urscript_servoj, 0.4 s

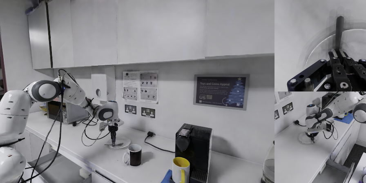R joints 9 18 -14 -114 7 131 32, 605 -44 20, 0 0 -100, 65 76 0, 7. Camera -84 -778 559, 80 59 -12, 59 -81 0
servoj([0.1584, 0.3117, -0.2440, -1.9837, 0.1160, 2.2927, 0.5517])
rq_move(234)

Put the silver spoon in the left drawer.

servoj([0.1964, 0.1800, -0.2492, -2.0321, 0.0724, 2.2153, 0.6001])
rq_move(255)
